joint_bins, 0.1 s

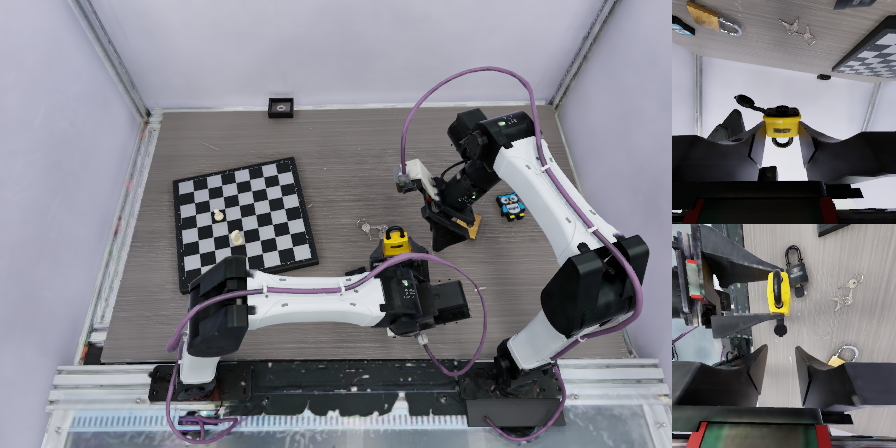R joints 18 92 89 -88 -36 -67, 224 -153 210, -20 56 -80, 97 0 -25, 43. L joints -83 112 92 -56 -50 98, 207 -82 197, 77 -5 -63, -5 99 -14, 44. Camera -172 12 953, 49 2 -87, 0 -100 -3

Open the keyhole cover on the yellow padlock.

128 128 128 127 128 127 127 128 128 128 128 128 128 0
